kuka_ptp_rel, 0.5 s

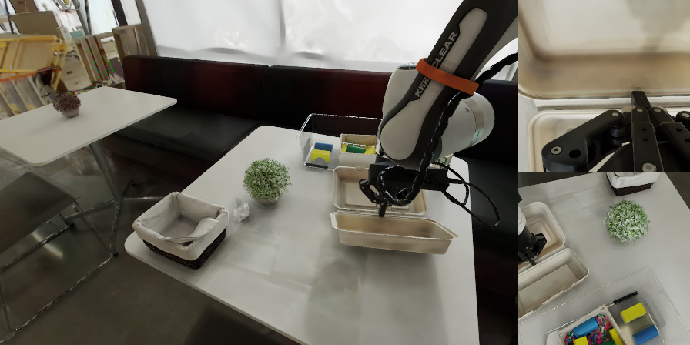R joints 6 13 -17 -154 15 167 38, 396 -100 38, 1 0 -100, 90 43 1, 0. Camera 270 464 523, 56 -61 -56, -77 -64 -8

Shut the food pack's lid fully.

PTP_REL {A1 0.02, A2 0.08, A3 0.00, A4 0.06, A5 -0.56, A6 -0.07, A7 0.53}
GRIP(0.2)
